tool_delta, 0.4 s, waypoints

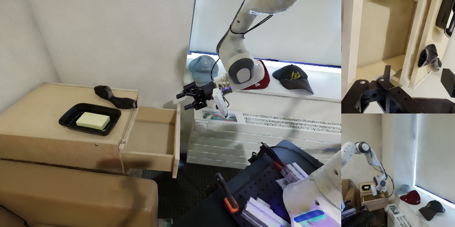R 79 438 613, -84 54 3, -54 -83 -11, 72. Camera 506, 4 64 77, 100 -7 0

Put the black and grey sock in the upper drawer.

R476584597534521451499
